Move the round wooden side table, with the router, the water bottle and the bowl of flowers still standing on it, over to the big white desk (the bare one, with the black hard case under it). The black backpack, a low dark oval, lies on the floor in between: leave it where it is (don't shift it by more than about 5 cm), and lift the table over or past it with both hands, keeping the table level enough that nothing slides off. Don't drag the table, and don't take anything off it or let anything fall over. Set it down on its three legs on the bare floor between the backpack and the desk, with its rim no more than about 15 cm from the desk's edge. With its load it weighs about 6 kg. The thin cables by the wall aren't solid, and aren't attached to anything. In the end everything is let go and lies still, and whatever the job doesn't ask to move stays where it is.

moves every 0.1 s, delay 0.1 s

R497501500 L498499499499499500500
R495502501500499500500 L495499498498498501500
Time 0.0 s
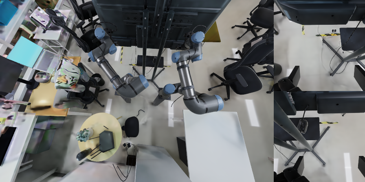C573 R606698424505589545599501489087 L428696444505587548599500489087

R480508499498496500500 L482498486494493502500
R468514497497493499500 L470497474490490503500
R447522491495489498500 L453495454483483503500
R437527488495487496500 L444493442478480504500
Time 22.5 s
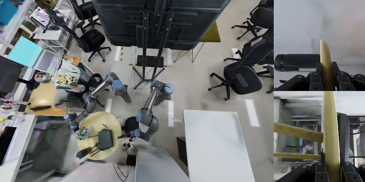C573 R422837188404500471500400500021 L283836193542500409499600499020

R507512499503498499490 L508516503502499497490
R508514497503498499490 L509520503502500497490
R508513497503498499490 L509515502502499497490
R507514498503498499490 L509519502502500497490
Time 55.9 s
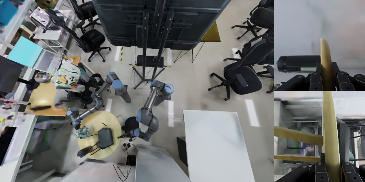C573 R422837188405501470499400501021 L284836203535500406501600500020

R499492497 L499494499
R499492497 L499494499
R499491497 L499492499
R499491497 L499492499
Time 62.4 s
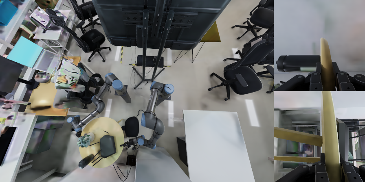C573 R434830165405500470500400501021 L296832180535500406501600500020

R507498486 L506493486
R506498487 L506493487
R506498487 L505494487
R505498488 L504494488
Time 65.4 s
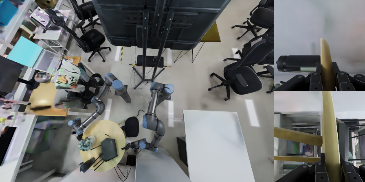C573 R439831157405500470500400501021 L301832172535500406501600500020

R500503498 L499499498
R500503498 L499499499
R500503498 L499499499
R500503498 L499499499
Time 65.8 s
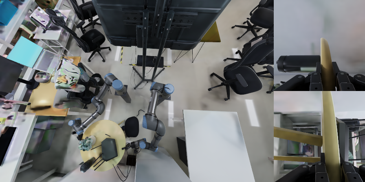C573 R439833157405500470500400501021 L301834171535500406501600500020

R500503498 L499501499
R500502497 L499501499
R500501497
R500500497 L499499499
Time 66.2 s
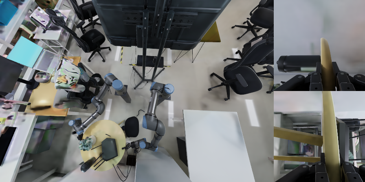C573 R439835157405500470500400501021 L301835171535500406501600500020

R500500498
L499499499
R500499498 L499497499
R500498498 L499497499
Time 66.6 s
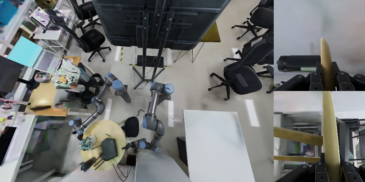C573 R439835157405500470500400501021 L301835171535500406501600500020

R500498498 L499496499
R500498498 L499496499
R500498498 L499496499
R500498498 L499496499
R500498498 L499496499
R500498498 L499496499
R500498498 L499496499
R500498498 L499496499
R500498498 L499496499
R500498498 L499496499
R500498498 L499496499
R500498498 L499496499
R500499498 L499497499
R500500498 L499498499
R500500498
R500500498 L499499499
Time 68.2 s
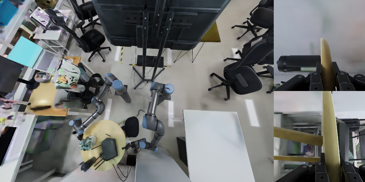C573 R439836157405500470500400501021 L301836171535500406501600500020

R500500498
R500500498 L499499499
R500500497 L499498499
R500500498 L500499499
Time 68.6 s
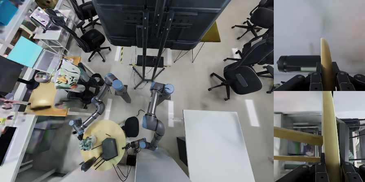C573 R439836157405500470500400501021 L301836171535500406501600500020

R500500498
R500500499500499500514 L500499500499500501514
hold
R501500499500499500505 L500499500499500500506
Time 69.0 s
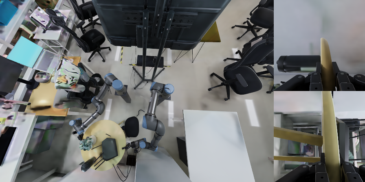C573 R439836157405500469500400501025 L301837171535500406501600500024

R500501501
R500502502 L501503501
R500502501501500500506 L501502501501499500505
R500502501501500500516 L501502501501499500516
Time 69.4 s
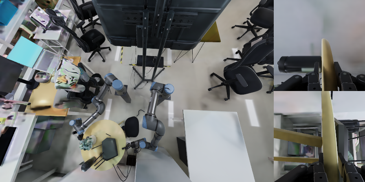C573 R439836156405500469500400501025 L300836171535499406501600499027

R500502501501500500516 L501502500501499500515
R500502501500500500524 L501502500500500500524
R500502501500500500515 L501503501500500500514
R500502501500500500530 L501502501500500500529
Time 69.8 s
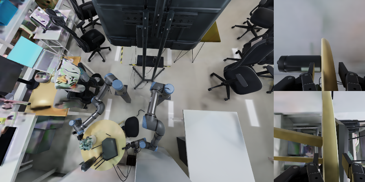C573 R439836156405500469500400501048 L301836171535499406501600500049

R500502501501500500517 L501503500500500500517
R500502500500500500531 L501502500500500500530
R500501500500500500518 L500501500500500500518
R500500500500500500515 L500501500500500500515
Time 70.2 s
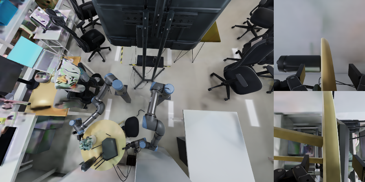C573 R439837157405500469500400500078 L301837171535499406500600500079

hold
hold
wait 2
L496499497
L492500494500502500500
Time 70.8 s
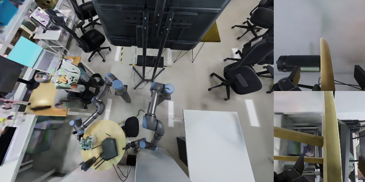C573 R439837157405500469500400500087 L301837171535499406501600500087

L486500490500503500500
L482499487500504500500
L480499485500504500500
L480498486500504500500
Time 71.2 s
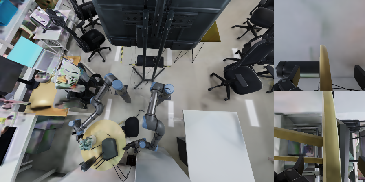C573 R439837157405500469500400500087 L296838168532499405501600500087

L484499489501503500500
L487498492501503500500
L492498496502502501500
L495499498502502501500
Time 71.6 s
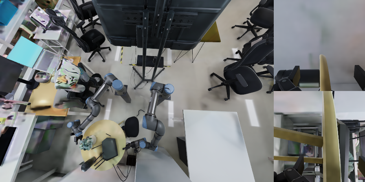C573 R439837157405500469500400500087 L291838164528501404501600501087

L499500501504501501500
L500499502504501501500
L502500504504500501500
L502499503503500501500
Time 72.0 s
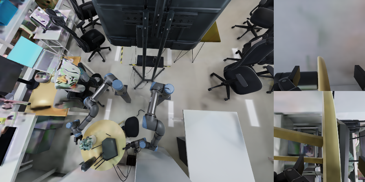C573 R439837157405500469500400500087 L290838165527505404500600505087

R500500499 L503499503503500501500
L503500504503500501500
L503499503
L503499502
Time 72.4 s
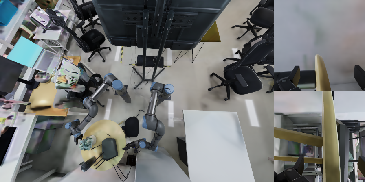C573 R439837156405500469500400500087 L291838166527509404499600509087

R500500499 L504498502498499499500
R500500498 L505498502496499499500
R500500498500499500500 L509498505496497499500
L512497508496497499500
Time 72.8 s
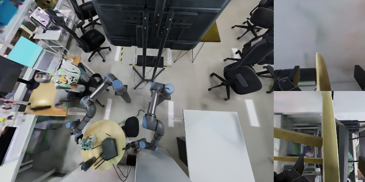C573 R439836156405500469500400500087 L293838167528506404499600506087

R500502500500499500494 L514497510497496499494
R499500499500499500494 L514498511497496498494
R499500499500499500487 L512497510498497499487
R499500499500499500492 L511498509498497499492
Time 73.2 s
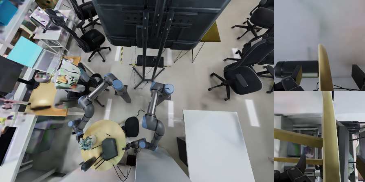C573 R439837156405500468500400500081 L298838170532502405500600502081

R499499499500500500485 L508498508498498500485
R499499499500499500491 L506498506498498500491
R500499499500499500486 L503498505499499500487
R500500500501499500493 L502498503500500499494
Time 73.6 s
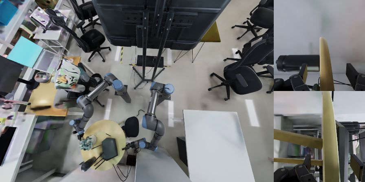C573 R439837155406500467500400500066 L301838172535500406501600500066

R500499499500500500494 L500499502500500499494
hold
hold
hold
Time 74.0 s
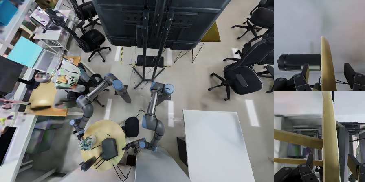C573 R439837155406500467500400500059 L302837173535499406501600500060

hold
R500500500500500500490 L500501500500500500490
R500500500500500500490 L500501500500500500490
R500500500500500500482 L500501500500500500482
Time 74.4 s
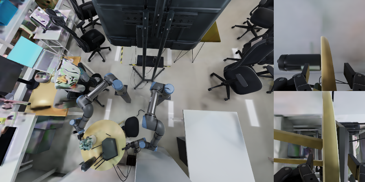C573 R439837155406500467500400500055 L301837173535499406501600500055

R500500500500500500490 L501501500500500500491
R500500500500500500485 L501501500500500500485
R500500500500500500492 L500501500500500500493
R500500500500500500488 L500500500500500500488
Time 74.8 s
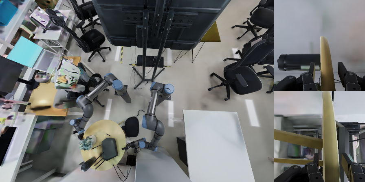C573 R439837155406500467500400500037 L302837173535499406501600500037

R500501500500500500494 L500500500500500500495
R500501500500500500492 L501500500500500500492
hold
R500501500500500500495 L500499499500500500494
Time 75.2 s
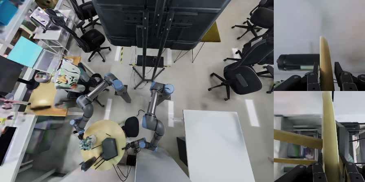C573 R439837155406500467500400500027 L302838173535499406501600500027

hold
hold
hold
hold
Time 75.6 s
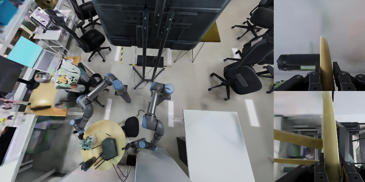C573 R439837155406500467500400500023 L302837173535499406501600500023

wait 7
R500500500500500500495 L500500500500500500495
R500500500500500500495 L500500500500500500495
R500500500500500500495 L500500500500500500495
hold
hold
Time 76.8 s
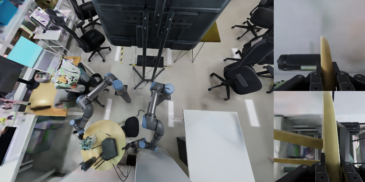C573 R439837155406500467500400500021 L302837173535499406501600500020

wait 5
R500499500500500500494 L500500501500500500495
R500499500500500500494 L500500501500500500495
R500500500500500500494 L500500501500500500495
hold
hold
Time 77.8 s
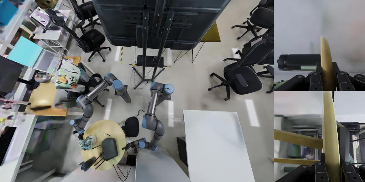C573 R439837155406500467500400500021 L302837173535499406501600500020

hold
hold
hold
hold
R500500500500500500487 L500501500500500500488
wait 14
L500500500
R500499500
hold
L500499500
R500498499 L500499499
R500498499 L500498499
R500498499 L499498499
R500497499 L499498499
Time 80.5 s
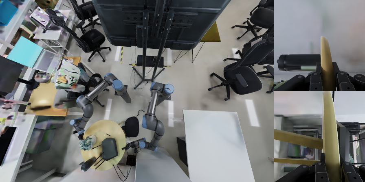C573 R439837155406500467500400500021 L302837173535499406501600500020

R500497499 L499497499
R500497499 L499497499499500501490
R500497498 L499496499
R500496498 L499496499
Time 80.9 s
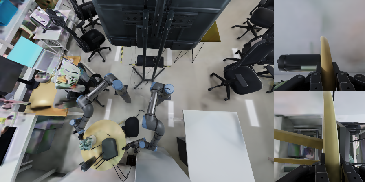C573 R439837155406500467500400500021 L302837173535499406501600500020

R500496498 L499496499
R499496498 L499496499
R499496498 L499495499
R499496497498500501490 L499495499
R499495497 L499495499
R499495498 L498495498
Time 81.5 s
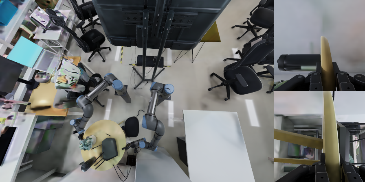C573 R439836155406500467500400500021 L302837173535499406501600500020

R500498500 L499495499
R500497500 L499494499
R500496498 L499495499
R499494498 L498493498
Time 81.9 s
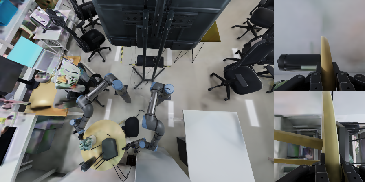C573 R439836155406500467500400501021 L302837173535499406501600500020

R499494498 L498493498
R499493498 L498492499
R499494499 L498491499
R499494499 L498491499
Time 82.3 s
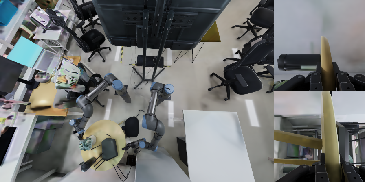C573 R439835155406499467500400501021 L302836173535499406501600500020

R499494499 L498491498
R499493499 L498491498
R499492499 L498490499
R499491499 L498490499
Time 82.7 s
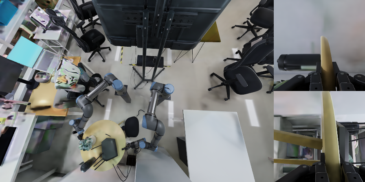C573 R439834155406499467500400501021 L302835173535499406501600500020

R498490499 L498489499
R498490499 L498488499
R498489499 L497487499
R498489499 L497487499
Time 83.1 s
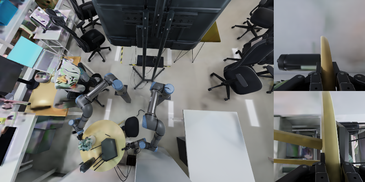C573 R439831155406499467500400501021 L302832173535499406501600500020

R498488499 L497486499
R498488499 L497485499
R498488499 L497485499
R497488499 L497486499
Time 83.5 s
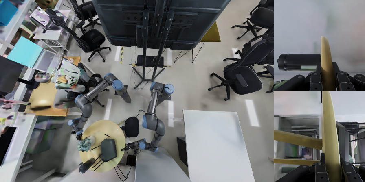C573 R438828155406499467500400501021 L301829172535499406501600500020

R497488499 L497486499
R497488499 L497486499
R498489499 L497487499
R498490499 L497488499
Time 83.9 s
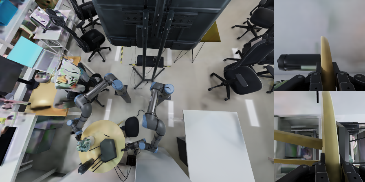C573 R438825155406499467500400501021 L301826172535499406501600500020

R498491499 L497489499
R498492499 L497490499
R498493499 L497491499
R498494499 L498492500
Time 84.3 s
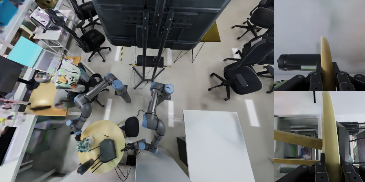C573 R438823154406499467500400501021 L301824172535499406501600500020

R498494500 L498493500
R498495500 L498493500
R498496500 L498494499
R498496499 L498494499
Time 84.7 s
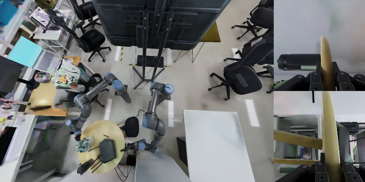C573 R438822155406500467500400501021 L301823172535499406501600500020

R498496499 L498495499
R498496499 L498495499
R498497499 L498495499
R498497499 L498495499
R498497499 L498495499
R498497499 L498495499
R498497499 L498495499
R498497499 L498495499
R498497499 L498495499
R498497499 L498495499
R498497499 L498495499
R498497499 L498495499
R498497499 L498495499
R498497500 L498495499
R498497500 L498495499
R498496500 L498494499
R498495499 L498493499
R498493499 L497491499
R498492499 L497489499
R498490499 L497487499499500502490
R497489499 L497486499
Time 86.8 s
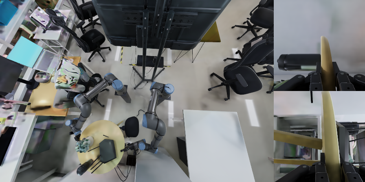C573 R438820154406499467500400501021 L300821172535499406501600500020

R497488499 L497485499
R497487499 L497485499
R497486499 L497485499
R497486500 L497485499
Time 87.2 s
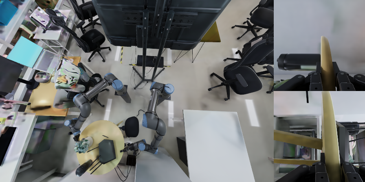C573 R437817154406499467500400501021 L300818172535499406500600499020

R497486499 L497485499
R497486499 L497485499
R497487499 L497485499
R497486499 L497485499
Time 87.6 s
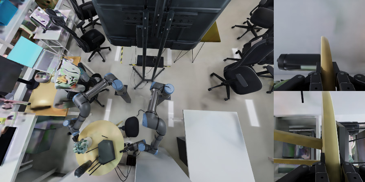C573 R437813154406500467500400501021 L299814171535499406500600499020

R497486499 L497484499
R497486499 L497484499
R497486499 L497485499
R498487500 L497485499
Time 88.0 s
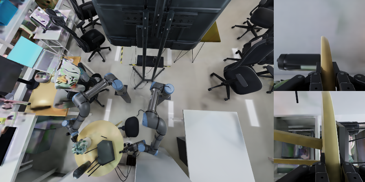C573 R436809154406499467500400501021 L299810171535499406500600499020

R498487500 L497485499
R497486499 L497484499
R497486499 L497484500
R497486499 L497484500
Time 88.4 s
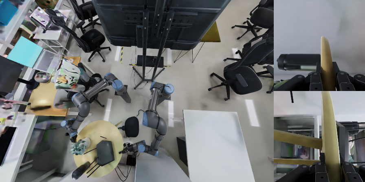C573 R436806154406500467500400501021 L299807171535499406500600499020

R498486499 L497484500
R498486499 L497485499
R498486499 L497485499
R498486499 L497484499
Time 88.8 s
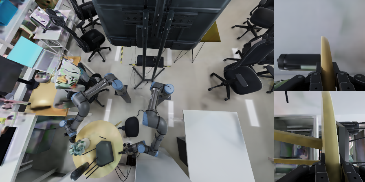C573 R435802154406500467500400501021 L298803171535499406500600499020

R498486499 L497483499
R498486500 L498483500
R498487500 L498484500
R498487500 L498484500
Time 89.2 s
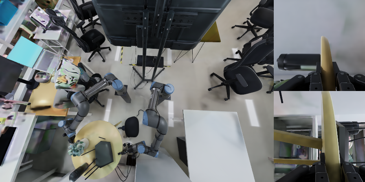C573 R435798154406499467500400501021 L298799171535499406500600499020

R498487500 L498484499
R498486500 L498484500
R499486500 L498484500
R499487500 L499485500
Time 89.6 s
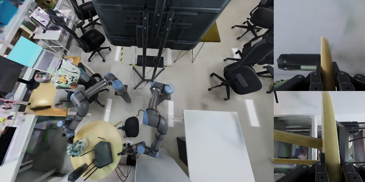C573 R435794154406499467500400501021 L298795171535499406500600499020

R499487501 L499485500
R500487500 L499485500
R500486501 L500485500
R500486500 L500485501
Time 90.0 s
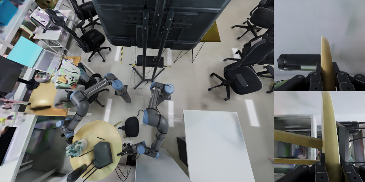C573 R435791154406500467500400501021 L298791171535499406500600499020

R501486501 L501485501
R501487501500499500490 L501485501
R502487501 L501485501
R502487501 L502485500
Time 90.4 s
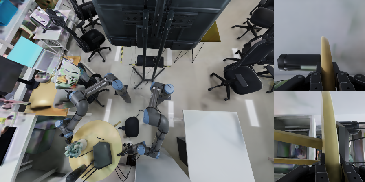C573 R436787155406500466500400500021 L298788171535499406500600499020

R503486501 L502484501
R504487502 L503485501
R504487502 L504485502
R505487502 L504485502
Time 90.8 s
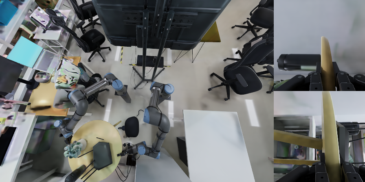C573 R437784155406500466500400500021 L300784172535499406500600499020

R505487503 L505485502500499501490
R506487504 L506485502
R508488504 L507486503
R508488504 L508486503
